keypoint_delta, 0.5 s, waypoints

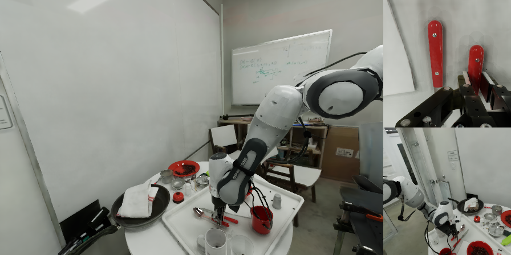R 98 621 593, 0 100 3, -55 2 -84, 15. Camera 649, -1 25 97, 100 6 0

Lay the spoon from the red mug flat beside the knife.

R494508502501502511487500485
